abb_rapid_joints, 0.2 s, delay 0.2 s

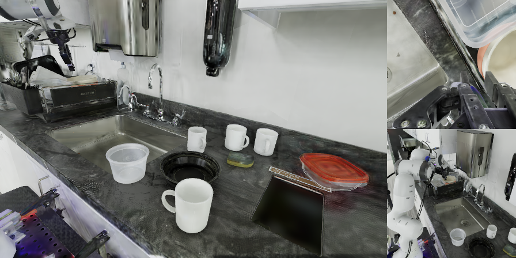R joints 37 17 14 -94 -15 128 86, 502 525 396, 30 13 -95, 47 85 26, 24. Camera 24 -474 499, 79 49 -37, 55 -83 7
MoveAbsJ [36.5,17.5,13.5,-94.2,-15.3,128.3,85.7], vmax, fine, tool0;
g_MoveTo 24.4;

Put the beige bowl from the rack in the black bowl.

MoveAbsJ [39.0,31.4,12.4,-77.4,-19.5,121.9,86.5], vmax, fine, tool0;
g_MoveTo 24.2;
